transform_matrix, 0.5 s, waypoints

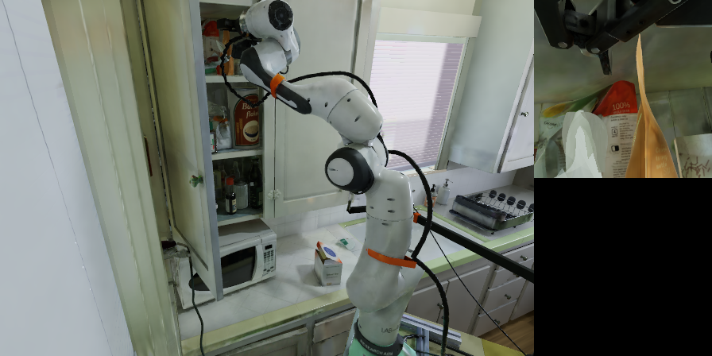R 628 -228 1107, 82 -58 1, -57 -82 -7, 84. Camera 3 694 983, 44 -82 -37, -88 -47 0
matrix: -0.050 -0.574 0.818 0.628 -0.052 -0.816 -0.576 -0.228 0.997 -0.071 0.011 1.107; gripper: 0.084

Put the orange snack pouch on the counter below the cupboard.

matrix: -0.020 -0.567 0.823 0.632 -0.033 -0.823 -0.567 -0.217 0.999 -0.038 -0.002 1.106
